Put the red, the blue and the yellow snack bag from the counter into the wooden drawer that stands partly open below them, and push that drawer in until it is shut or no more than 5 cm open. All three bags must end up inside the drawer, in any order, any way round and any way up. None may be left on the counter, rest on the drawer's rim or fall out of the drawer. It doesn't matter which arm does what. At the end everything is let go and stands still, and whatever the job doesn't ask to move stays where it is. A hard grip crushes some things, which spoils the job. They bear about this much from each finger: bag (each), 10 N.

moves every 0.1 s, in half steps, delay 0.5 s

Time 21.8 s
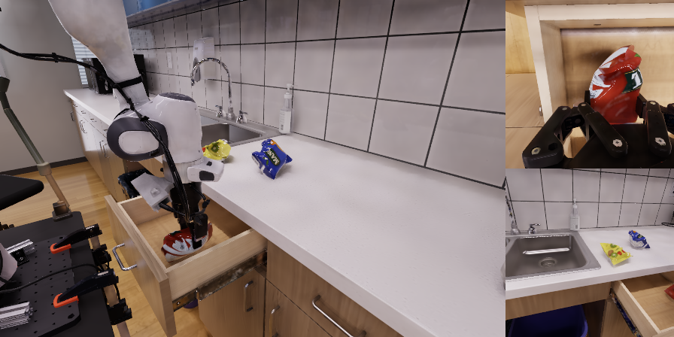C522 R467607387500600500437500577059e412445369

R496494501
R496494501
R496494501
R496494501
R496494501
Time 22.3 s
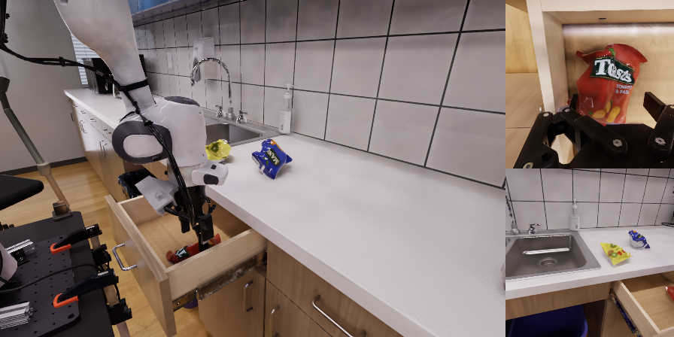C522 R468608386500600500437500577087e413446369

R496494501
R496494501
R496494501
R494494499
R495496496
R495496496
R496498495
R498498497
hold
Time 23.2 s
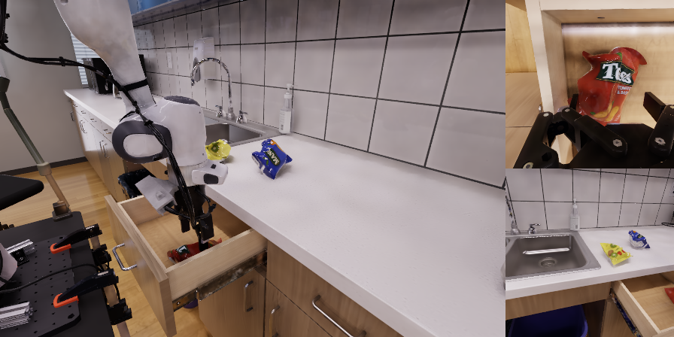C522 R468607387500600500436500577087e413446369

hold
hold
hold
hold
hold
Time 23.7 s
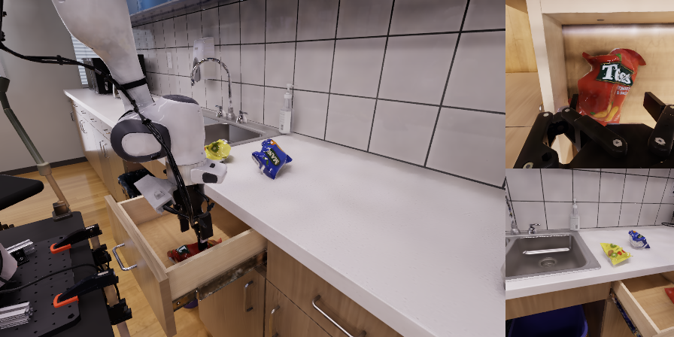C522 R468607386500600500436500577087e412446369

R500478500
R500456500
R500418500
R498388501
R494364509493500493500
R490350517486500488500
R485350538483502483487
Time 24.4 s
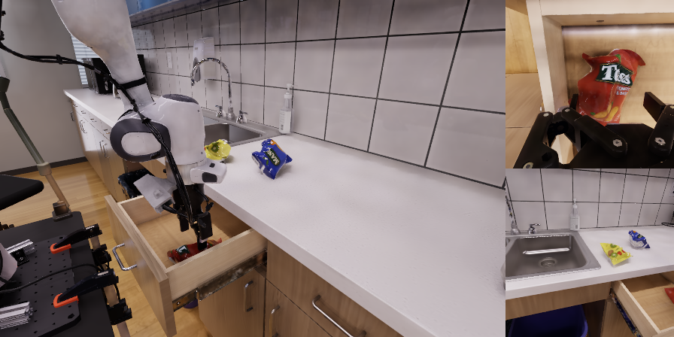C522 R468605386500600500437500578087e410444367

R481354556482502481487
R480374578479502481489
R486390597478502479500
R493420606478502479500
R500446606479502481500
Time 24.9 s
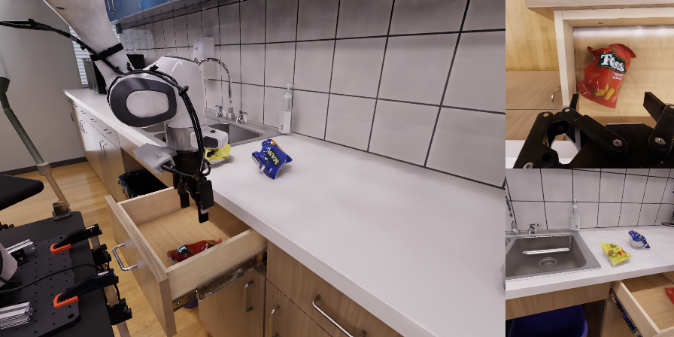C522 R469583389504600493437508577085e396436358

R504468601478502484500
R512486571483500490500
R514496574483500490500
R515502583483500490500
R511502598481500487500
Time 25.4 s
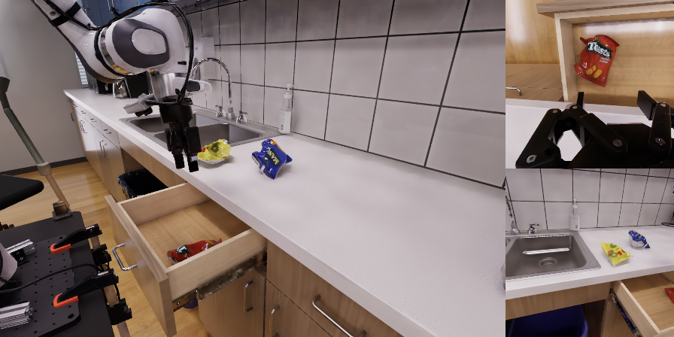C522 R463563405516597481440525576074e384432350

R511506583484498492500
R510506589483498490500
R511506593483500490500
R509502605481500487500
R509506587484500492500
